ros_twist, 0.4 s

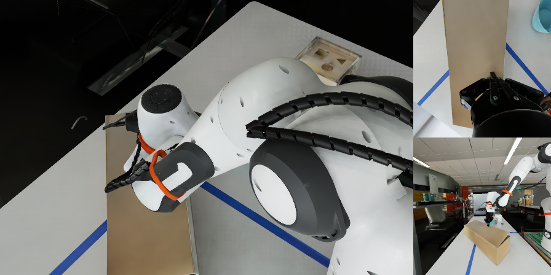R 479 -159 164, 11 -12 -99, -73 -69 0, 1. Camera 3 344 1132, 39 -53 -76, -80 -59 0

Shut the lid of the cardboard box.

twist: {linear: {x: -0.001, y: -0.002, z: -0.025}, angular: {x: 0.00, y: 0.00, z: 0.00}}
gripper: {position: 0.000}
